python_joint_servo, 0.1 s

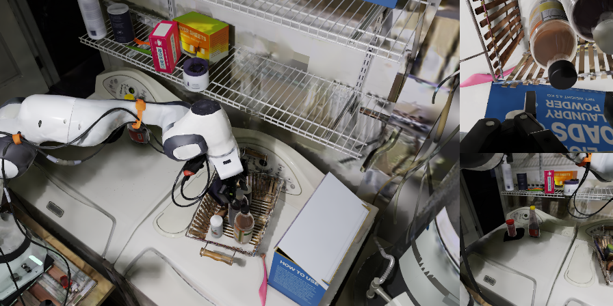R joints -42 23 -8 -86 -7 124 38, 473 -573 261, 4 -27 -96, 99 13 0, 58. Camera -51 -902 1210, 52 36 -77, 57 -82 0
arm.servo_j([-0.727, 0.407, -0.138, -1.503, -0.115, 2.171, 0.660])
arm.gripper.move(0.058)

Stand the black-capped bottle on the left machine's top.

arm.servo_j([-0.728, 0.413, -0.137, -1.498, -0.113, 2.171, 0.658])
